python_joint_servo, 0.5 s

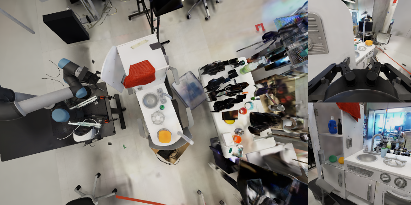R joints -155 -91 126 -172 -146 37, 466 141 349, 73 -58 -37, -62 -78 0, 70. Camera 787 -155 1200, 2 11 -99, 98 -20 0
arm.servo_j([-2.704, -1.595, 2.197, -3.004, -2.549, 0.643])
arm.gripper.move(0.070)

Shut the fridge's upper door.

arm.servo_j([-2.863, -1.409, 2.014, -3.092, -2.485, 0.544])
